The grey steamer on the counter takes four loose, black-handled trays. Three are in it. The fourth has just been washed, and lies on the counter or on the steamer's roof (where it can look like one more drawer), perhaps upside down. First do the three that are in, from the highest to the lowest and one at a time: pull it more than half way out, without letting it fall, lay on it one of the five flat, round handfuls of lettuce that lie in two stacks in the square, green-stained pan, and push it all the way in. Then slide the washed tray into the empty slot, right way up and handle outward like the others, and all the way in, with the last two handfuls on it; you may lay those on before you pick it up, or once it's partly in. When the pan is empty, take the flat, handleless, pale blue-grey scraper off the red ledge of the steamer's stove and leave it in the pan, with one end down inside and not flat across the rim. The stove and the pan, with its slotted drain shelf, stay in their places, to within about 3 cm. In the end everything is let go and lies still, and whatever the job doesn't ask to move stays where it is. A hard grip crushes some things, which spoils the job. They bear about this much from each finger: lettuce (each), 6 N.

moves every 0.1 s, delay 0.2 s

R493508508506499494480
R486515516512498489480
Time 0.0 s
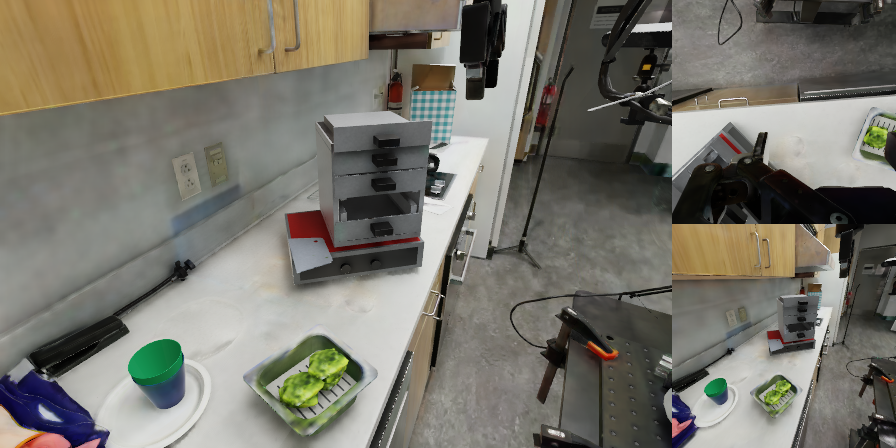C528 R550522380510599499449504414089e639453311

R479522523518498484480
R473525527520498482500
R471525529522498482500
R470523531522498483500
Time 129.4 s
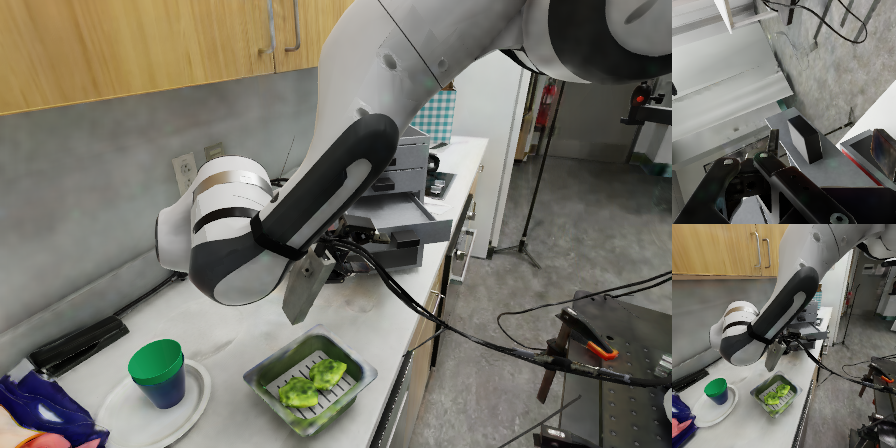C528 R516587384585537537454587518073e553496337

R474518480504515522500
R476515480504514522500
R478514479504514522500
R482514478503514522500
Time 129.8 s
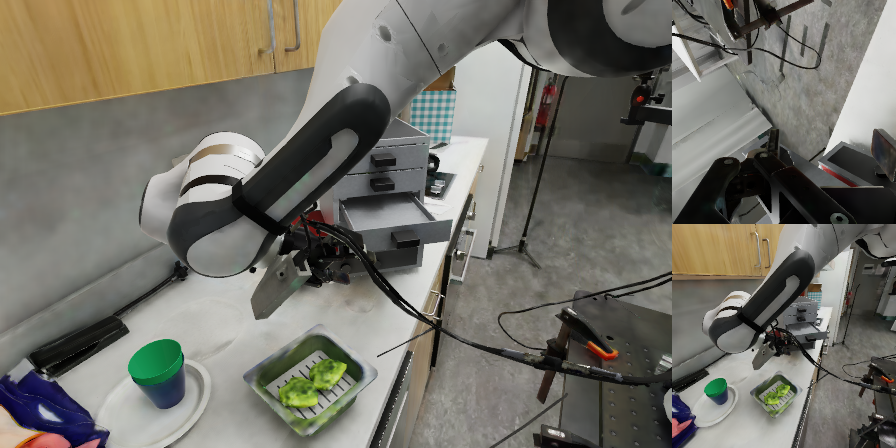C528 R509592379580553527440575528073e554495338

R486514477503514521500
R489514477503514521500
R491515477504514521500
R492515476504514521500
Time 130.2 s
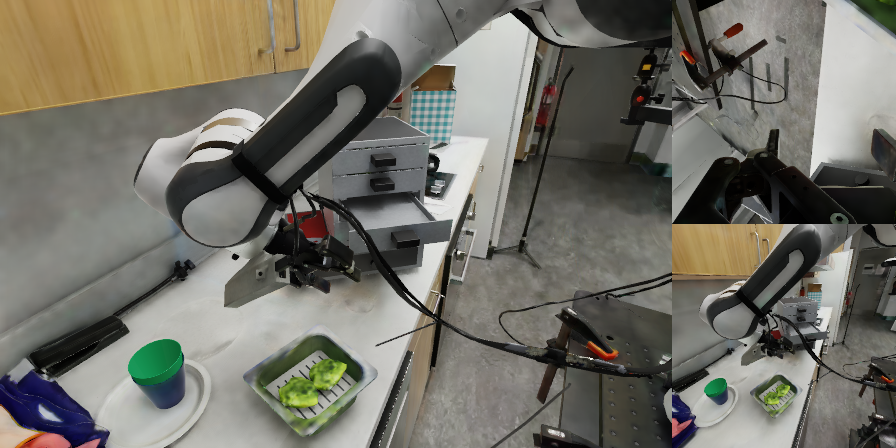C528 R501596373566573518428556541073e559488339

R493515476504513521500
R494515476503513521500
R494516476503513521500
R495517476503514521500
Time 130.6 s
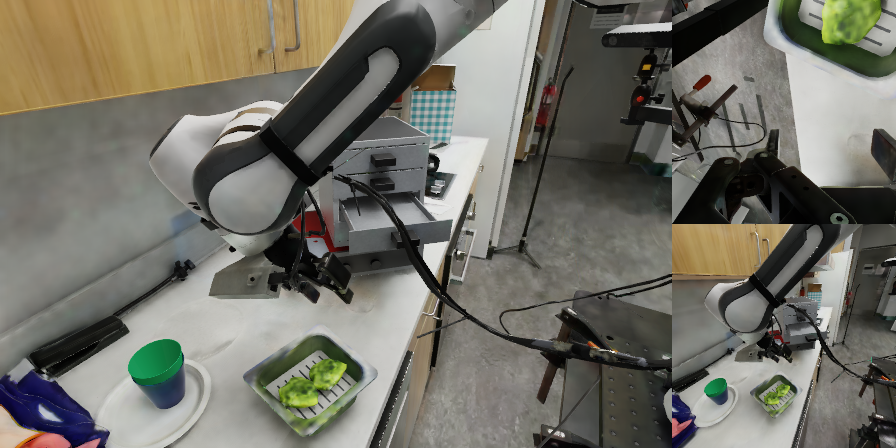C528 R497600368552584514424538552073e564481339

R494520475503513521500
R495521476503512519500
R497518480502509514500
R498517484501508511500
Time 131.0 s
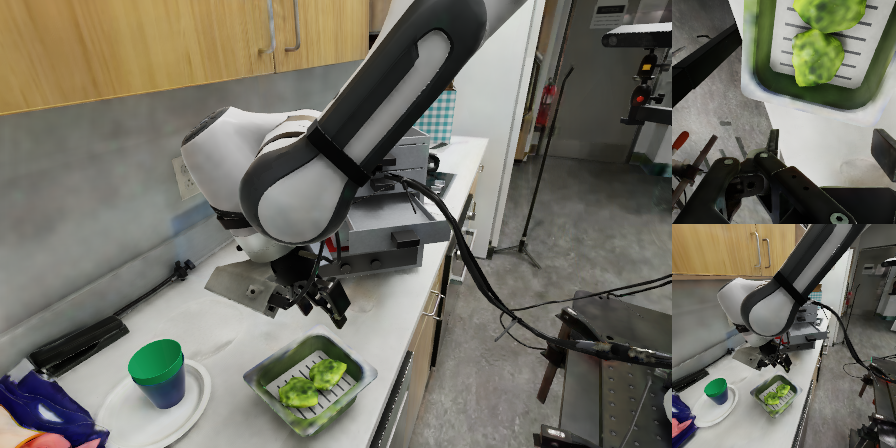C528 R494605361532594512425518564073e570474337

R496514487501506508500
R495513489501505507500
R495512490501503505500
R495511491501503505500
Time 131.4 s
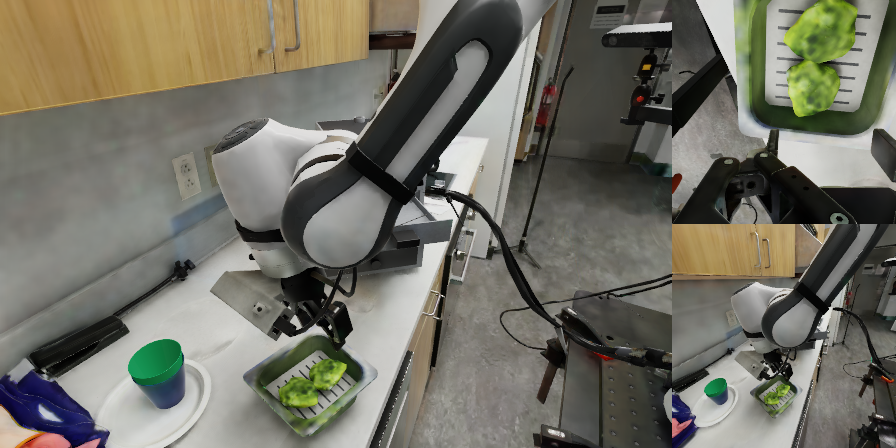C528 R493609357521597511429507570073e573471336

R495510491501502504500
R495509492501502504500
R496509493502502504500
R496507495
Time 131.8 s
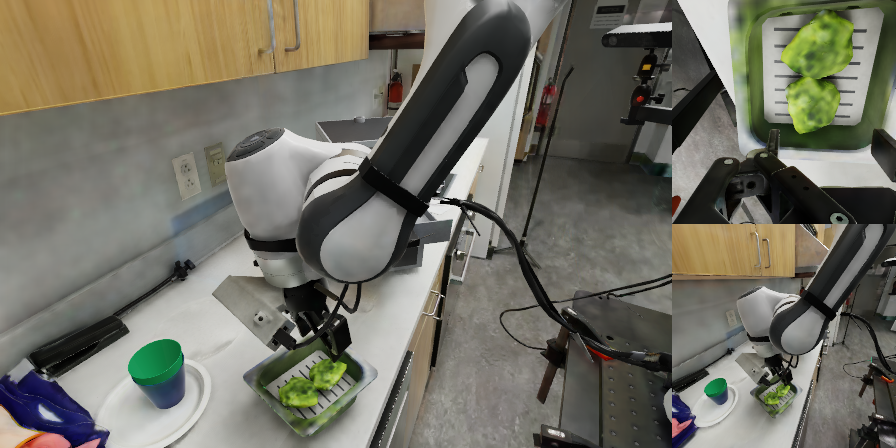C528 R492612355515598510432503573073e573471336

R498505497
R498503499
R498502501
R498501501
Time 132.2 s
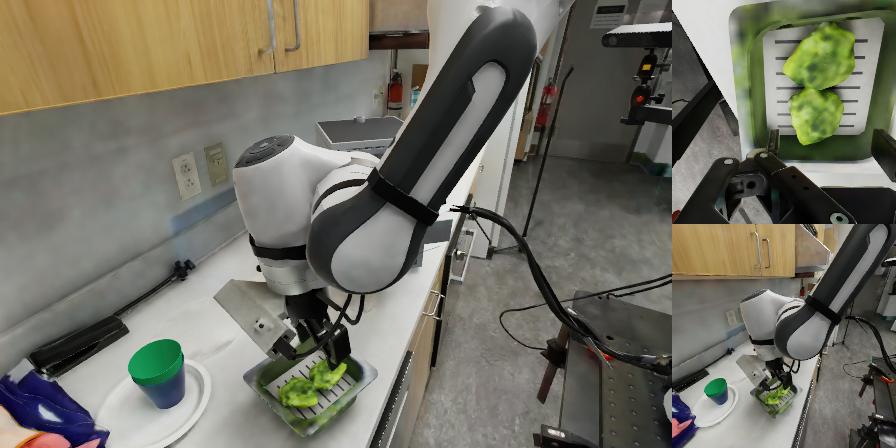C528 R491614353512599510434501575073e572471336

R498502501
R498502501
R498502502
R498501502
R498501502
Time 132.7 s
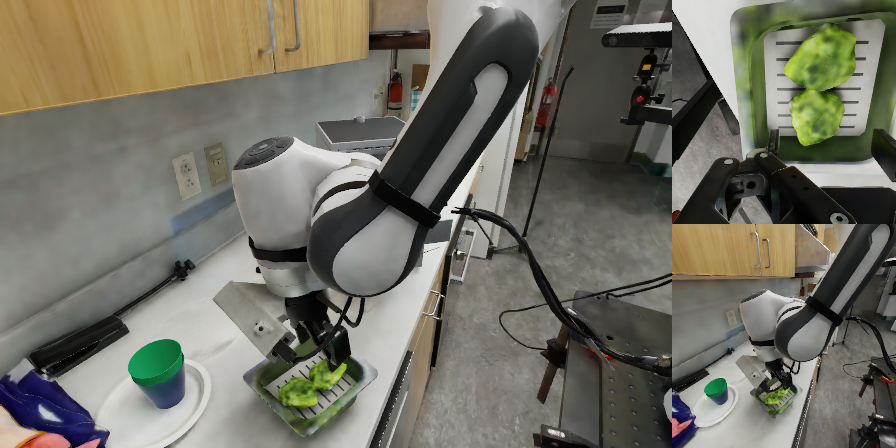C528 R491614353512599511433500574073e572471335

R498501502
R498501502
R498501501
R498501500
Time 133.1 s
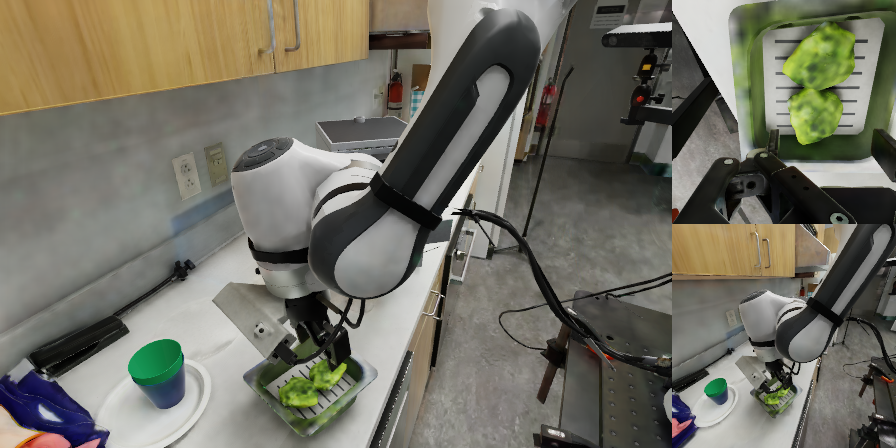C528 R491614353512598512433499574073e572471335

R498501500
R499509501
R501517502
R502524502
R501528503
R500528503
R500525502
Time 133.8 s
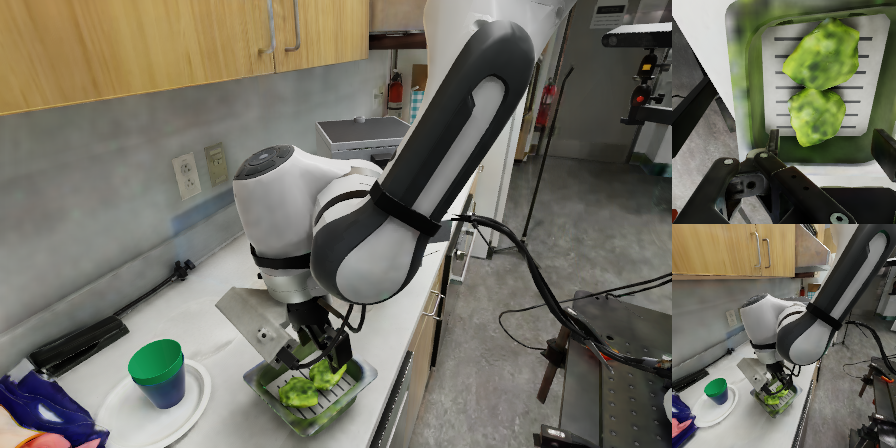C528 R492617354513598512433500574073e571473335

R499520502
R498513501
R498510501
R498510501
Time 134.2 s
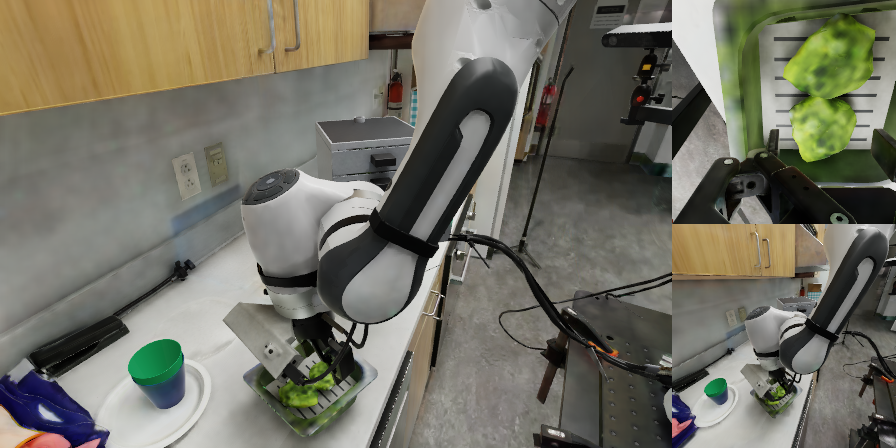C528 R493624354514598512433500574073e568476336

R498511501
R499512501
R499513501
R498510501
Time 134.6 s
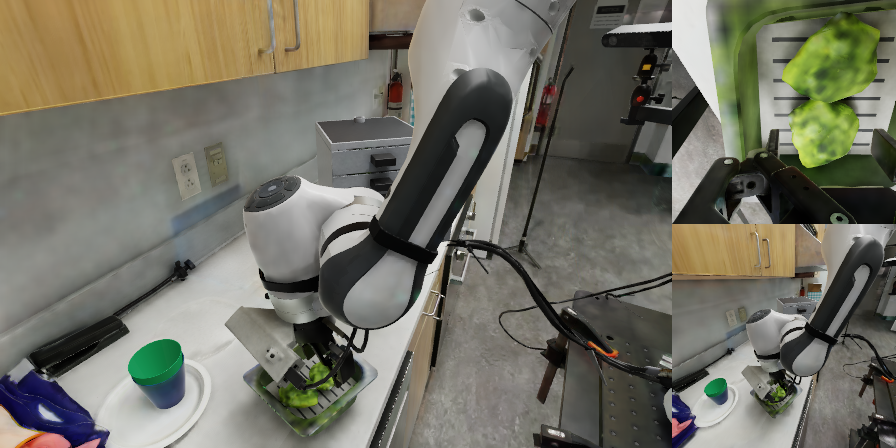C528 R493626355513598512433500574073e567477337

R498507500
R497505500
R497503500
R497503500
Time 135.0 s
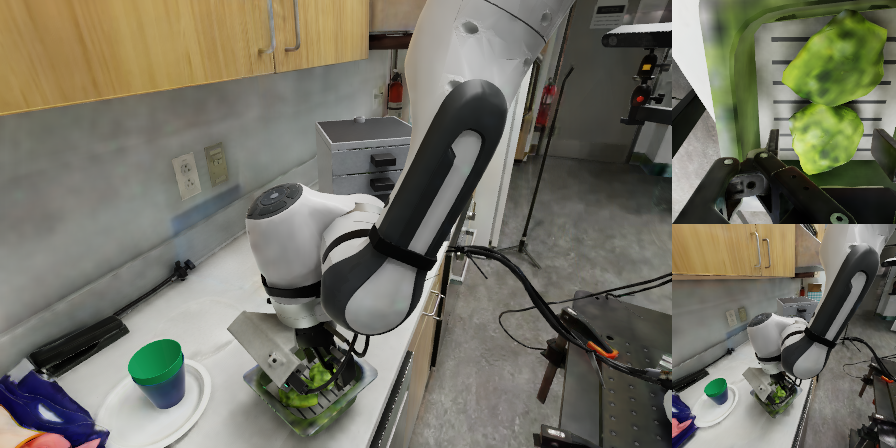C528 R493628355514598512433500574073e566478337

R498503500
R499503500
R499503500
hold
hold
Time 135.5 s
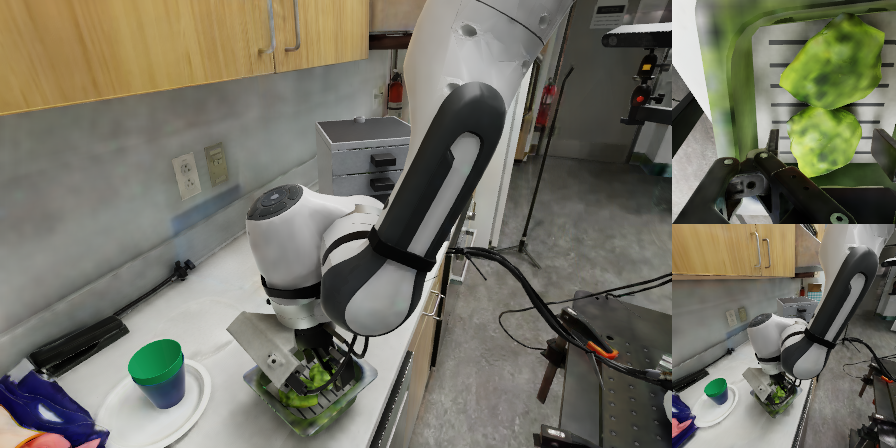C528 R493629355513598512433500574073e565479337

hold
hold
hold
R501499500500500500478
R501499500500500500478
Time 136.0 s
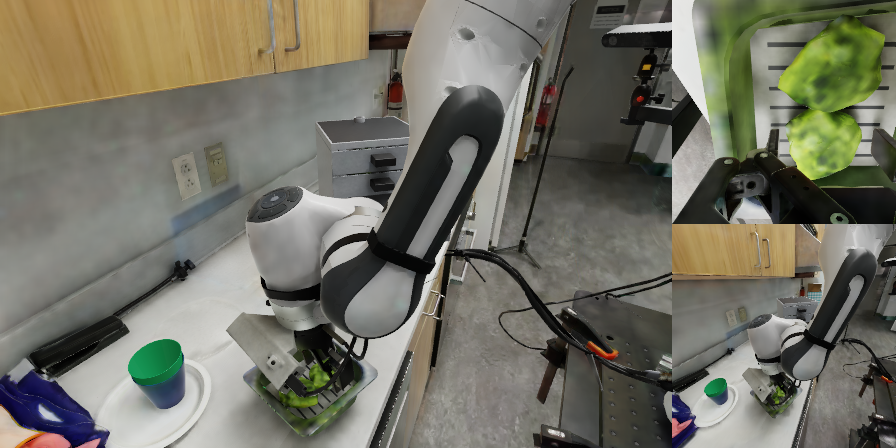C528 R493629355513598512433500574073e565479337

R501499499500500500479
hold
R499483497
R497468496
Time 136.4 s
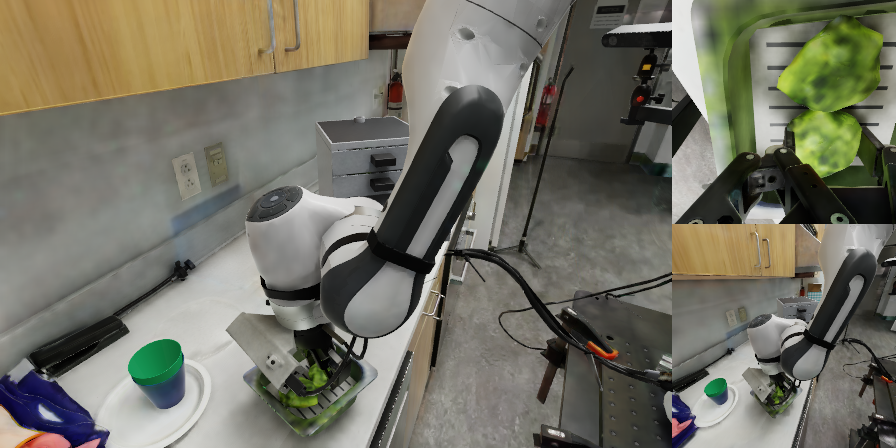C528 R492629355513598512433500574051e565479337

R496452495
R498440493
R503434500
R508433507498500498500
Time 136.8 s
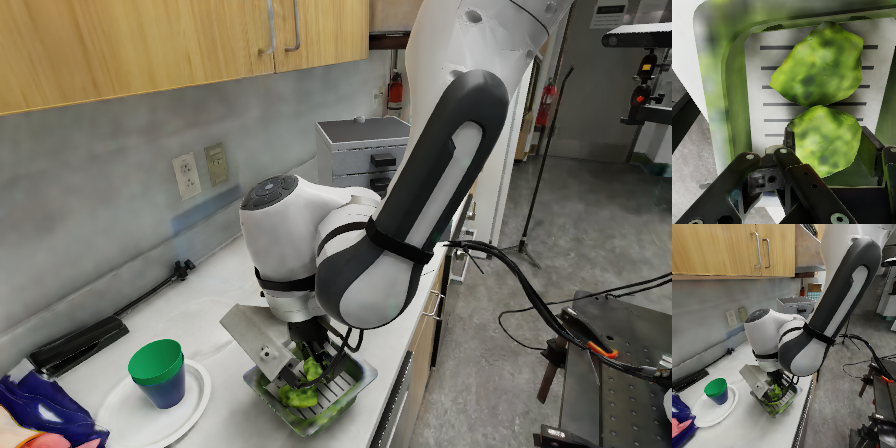C528 R490623355511598513432498574051e567476336

R511451506496500498500
R512471503495499498500
R512488498495499498500
R512498494495498498500
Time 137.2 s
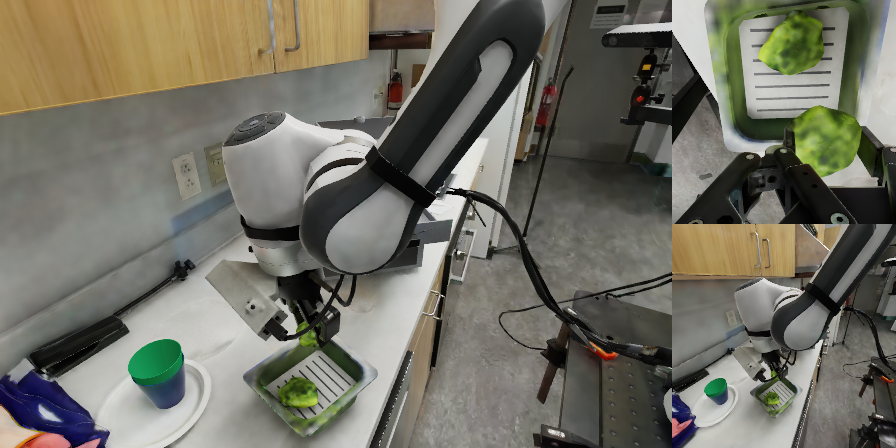C528 R489606358511598516434496575051e574469334

R512500492495498498500
R510498492495498498500
R508497494496498498500
R506495497
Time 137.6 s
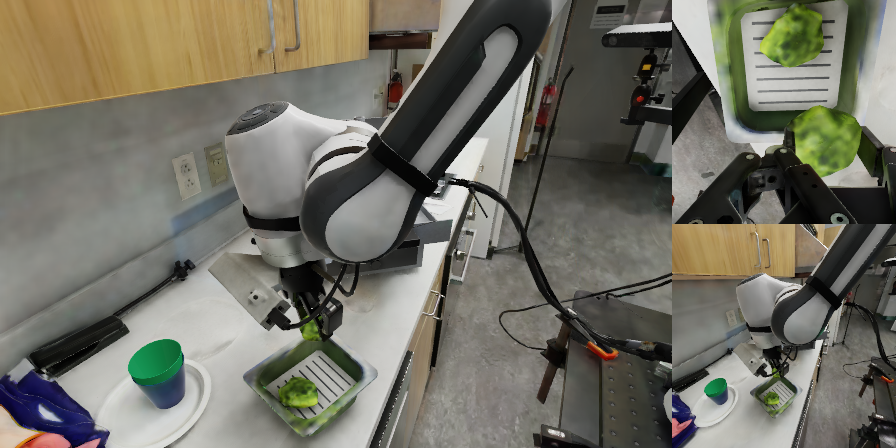C528 R490605358512598514433497575051e576468334

R504495499
R502496499
R501498499
hold
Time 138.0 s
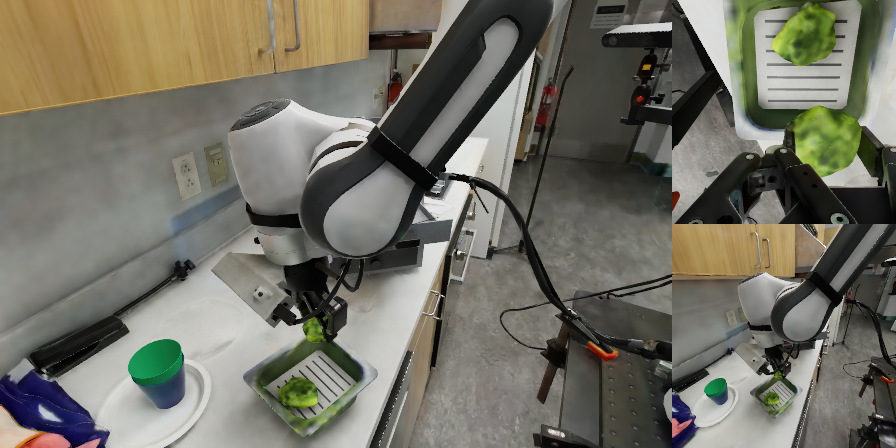C528 R492604357513598512432500574051e577468335

hold
hold
hold
hold
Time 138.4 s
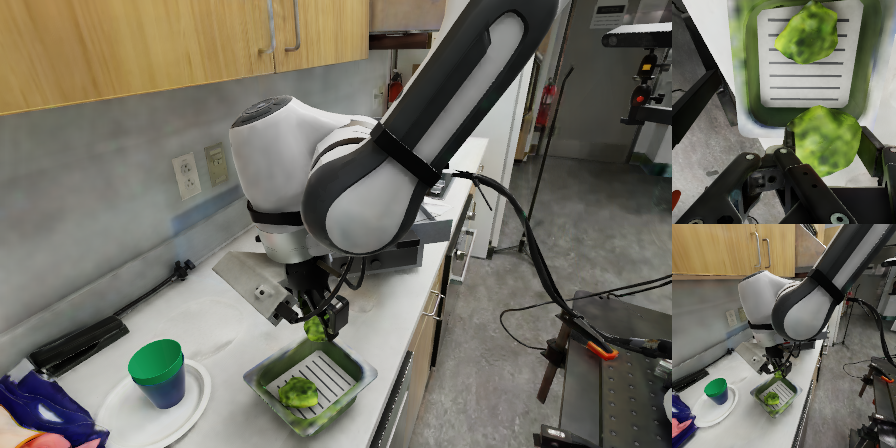C528 R492604357513598512432501573051e578467335

R502485513500493498500
R505469526501486495500
R507454539501480493500
R507444546502477493500
R506442548503476493500
R506443548504475493500
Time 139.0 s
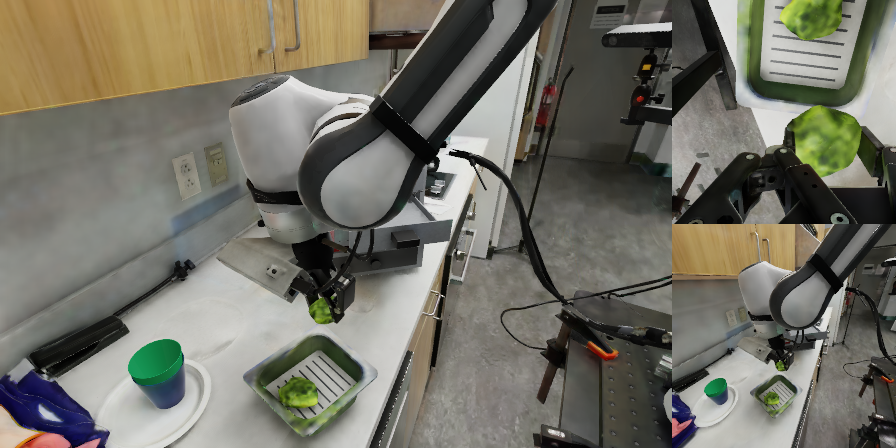C528 R494597363517598513423505563051e581465335

R509448550504475492500
R512453552504474492500
R517464552504477493500
R520474551504480493500
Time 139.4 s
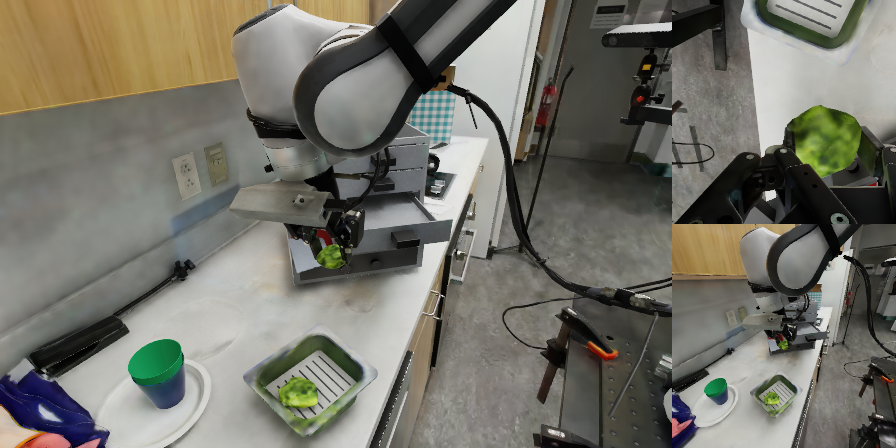C528 R498580376520596517410511542051e588461335

R523482549504482494500
R527489546504484494500
R530494544504485495500
R533497543505486496500
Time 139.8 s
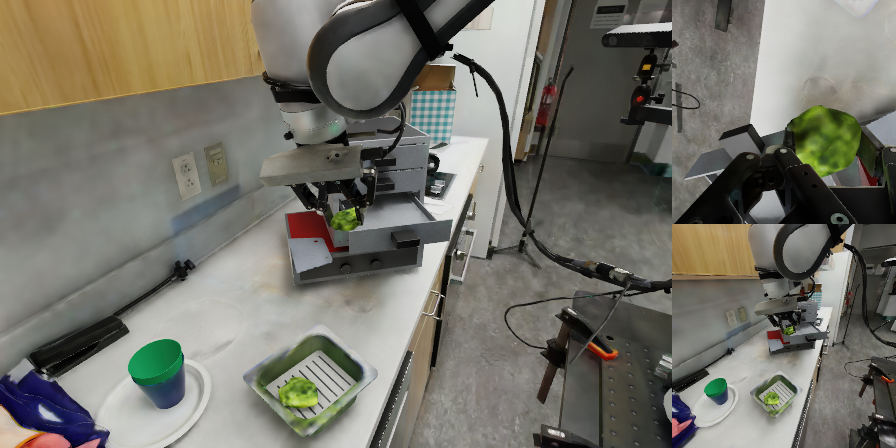C528 R504572389522595522404517523051e593459336

R524498532504490498500
R523499532504489498500
R524499534504488498500
R528499539505487498500
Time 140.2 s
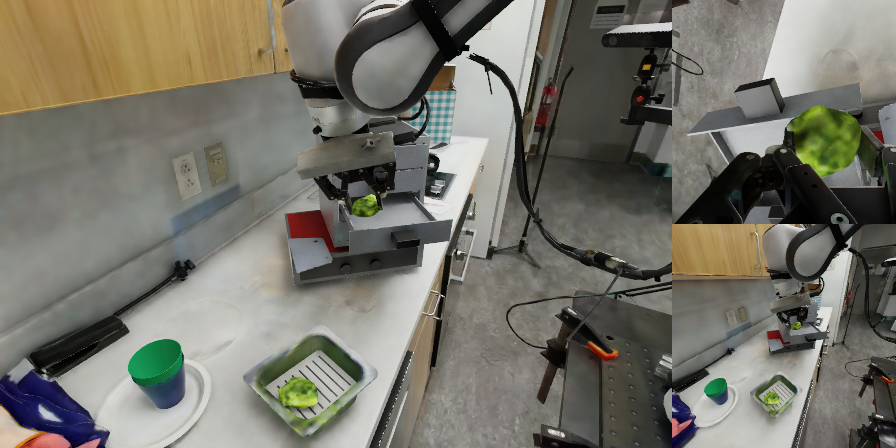C528 R513571399524594525403522513051e596457337

R522499532504490499500
R526504528504491499500
R528508525504491499500
R533512525504490499500
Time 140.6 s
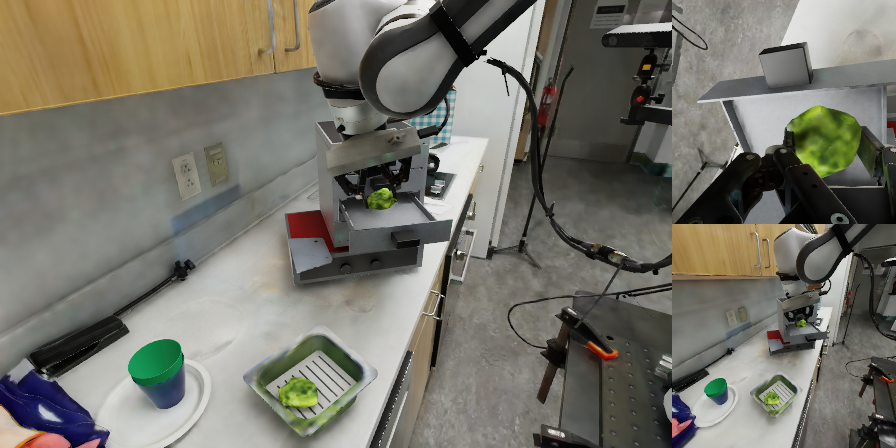C528 R522572408525593528403525503051e600456337

R526509521504492500500
R522512517503493500500
R517513513503494501500
R514515511503495501500
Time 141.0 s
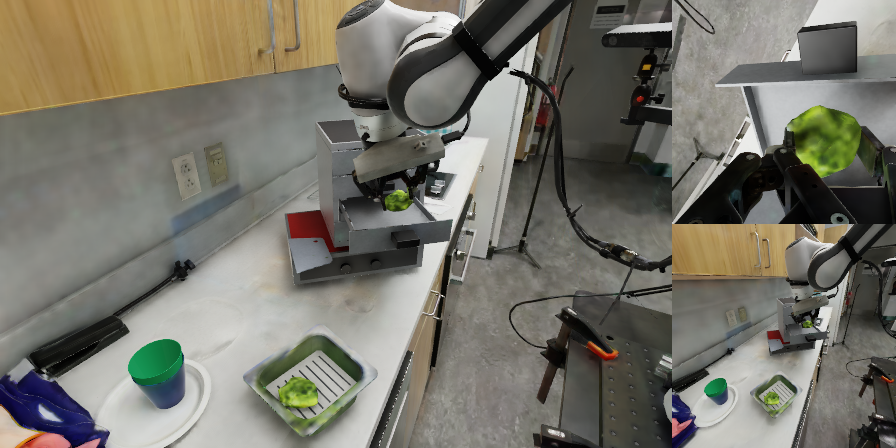C528 R530576413525592530404527498051e602456337

R513515510504495501500
R509510510504496501500
R504508509504497501500
R501507509503498501500
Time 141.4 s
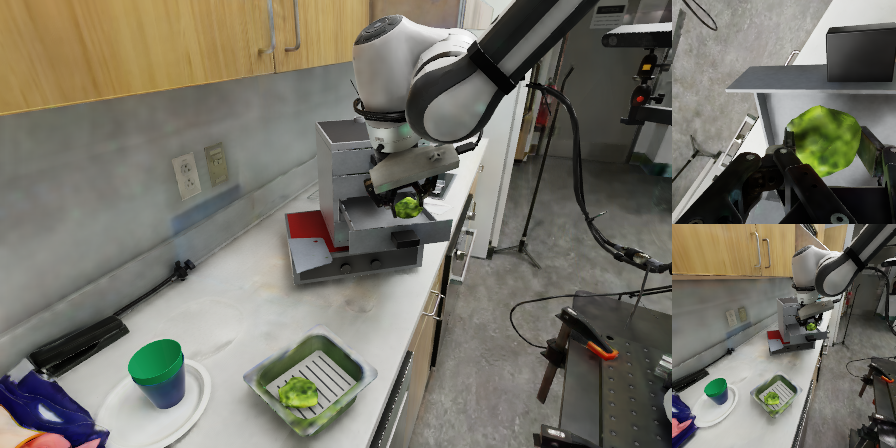C528 R536581414524592531404527494051e603455338

R499507509503498501500
R498509510503498502500
R498511511504498502500
R498512511504499501500
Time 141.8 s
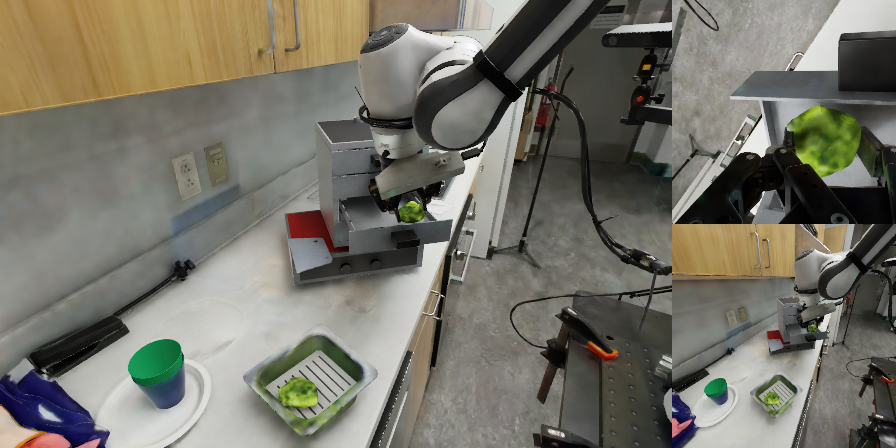C528 R537583414524592531404527494051e603455338

R498512511504499501500
R496510511503500501500
R495508511504500502500
R494506511504500502500
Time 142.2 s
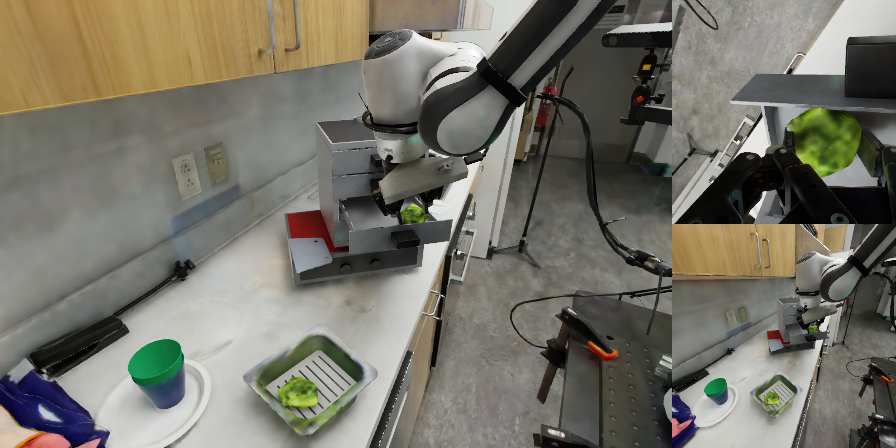C528 R538585414524592531404527492051e603456339

R494504511504500502500
R495504510504500502500
R495504510504500501500
R496504508503501501500
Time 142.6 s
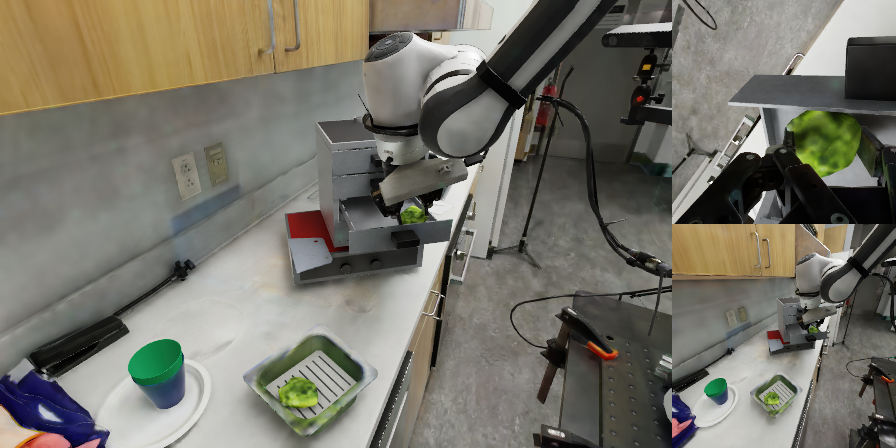C528 R538585415523592531404527492051e602456339

R496504505
R496502503
R497499503
R497498502
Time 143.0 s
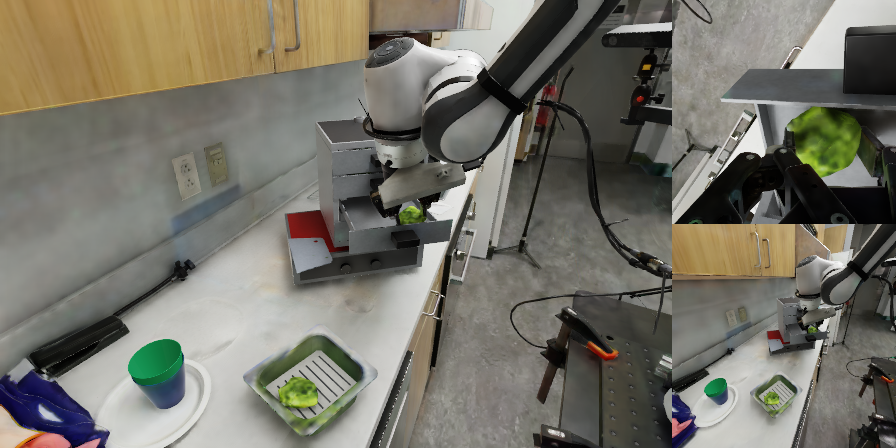C528 R537587416523592533404526493051e602456340

R498497502
R499498501
hold
hold
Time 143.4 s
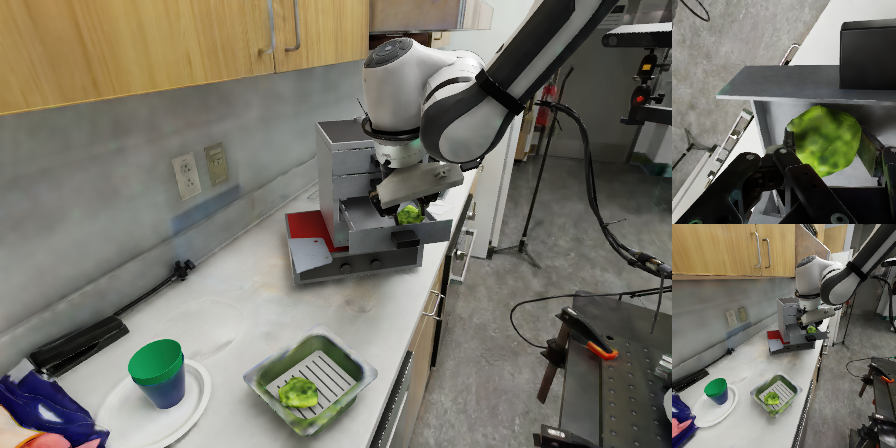C528 R536587417522591534404526493051e601456340

hold
hold
hold
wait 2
R500499499500500500521
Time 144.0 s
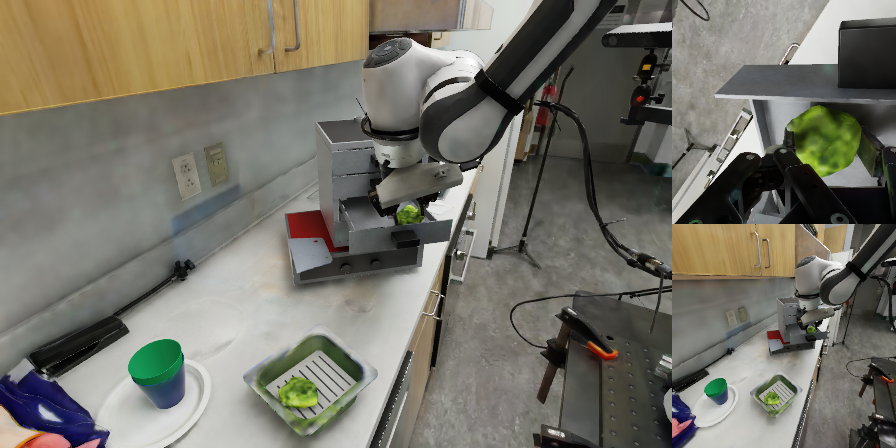C528 R536587417522591534404526493051e601456340

R500499500500500500521
R496476498500500500521
R492453496500500500508
R483449485499504502500
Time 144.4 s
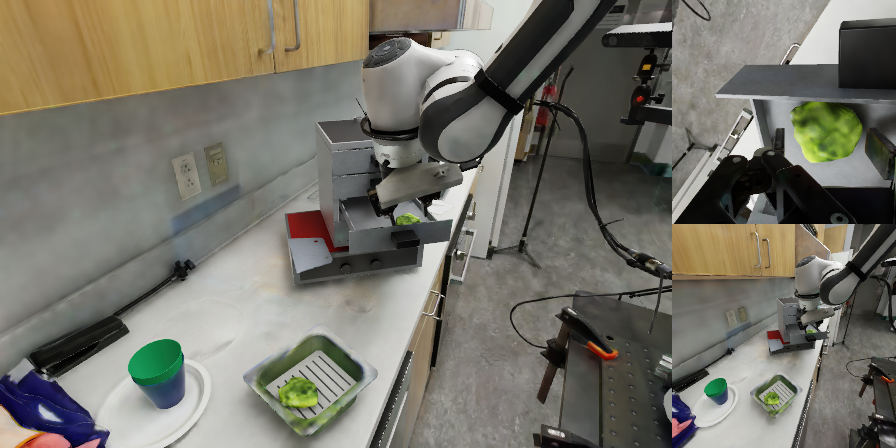C528 R536586417523591534404526494069e601456340

R476453472498507504500
R472464462497509505500
R480479468497508504500
R479489468497510505500
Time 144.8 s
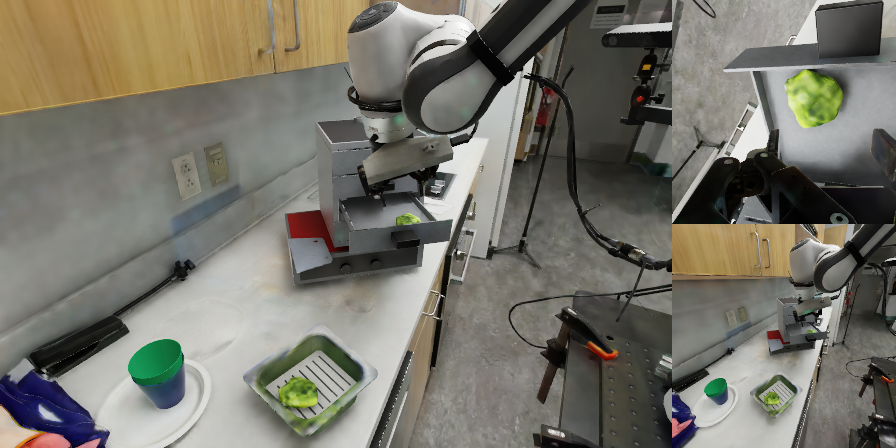C528 R531574415524591534403526499073e603455337

R477494467497513506500
R472495462497515506500
R476496468497512505500
R473499466497513505500
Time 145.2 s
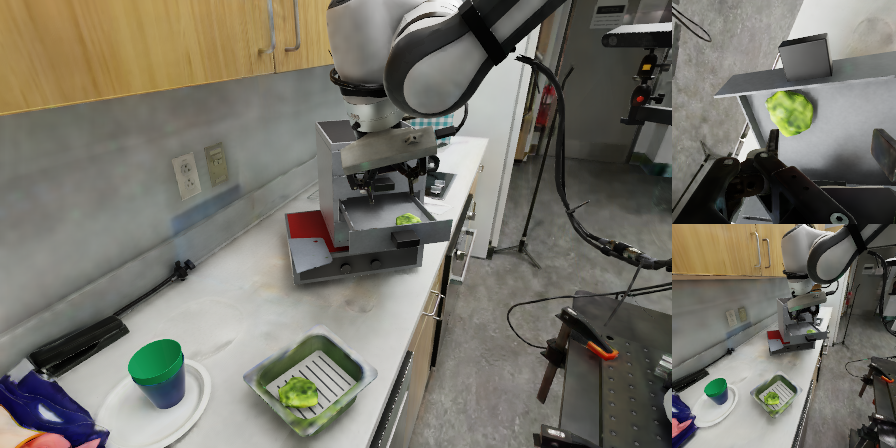C528 R524570407523592532403522508073e604455334

R471503466497514505500
R467505462497516506500
R472505469497513505500
R473510468496512505500
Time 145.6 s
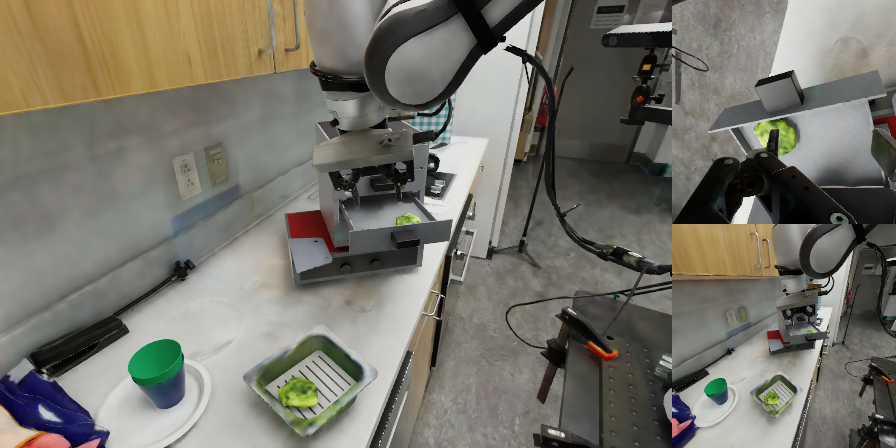C528 R516568396522593528404516522073e601455333

R474515467496513505500
R472518463496515505500
R476516468497512504500
R476520468497511504500
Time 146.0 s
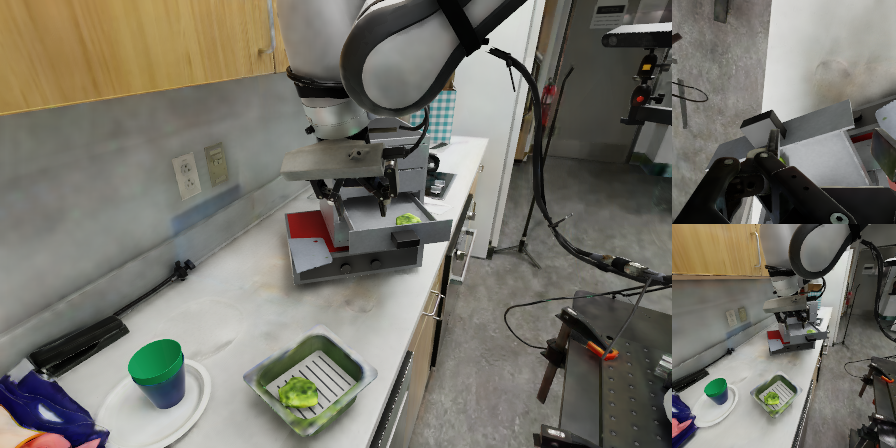C528 R509571388521594525406512532073e598456333

R477524468496511504500
R476528465496513505500
R479524471496510505500
R477526471497510506500
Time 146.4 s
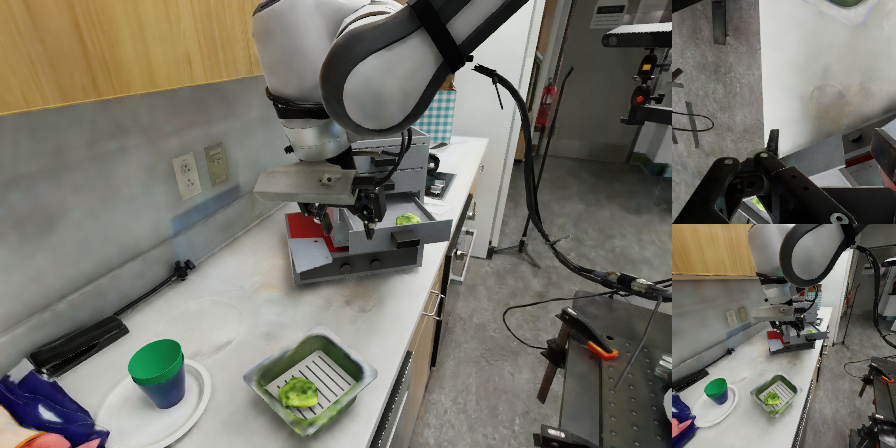C528 R503577379522595522410510543073e592459334

R476527469497511506500
R474530466496512507500
R478525470496510506500
R478526470496510506500
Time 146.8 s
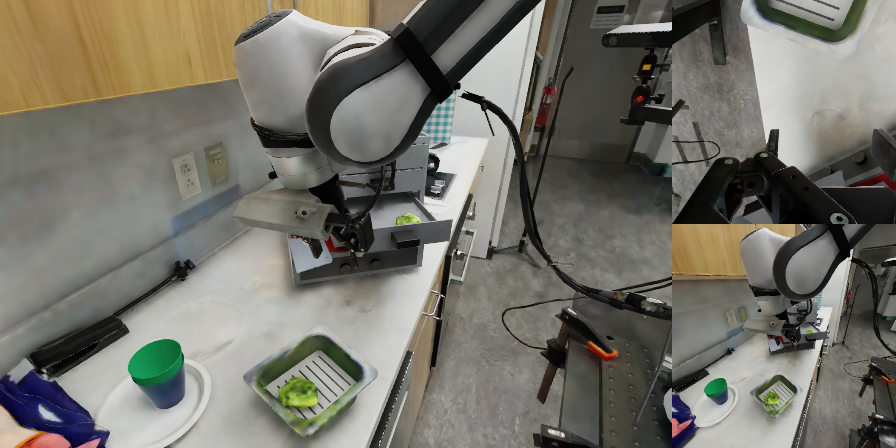C528 R499584372520596521414507551073e588461334

R477527469496511506500
R475529466496512506500
R478524471496510505500
R478527471496509505500
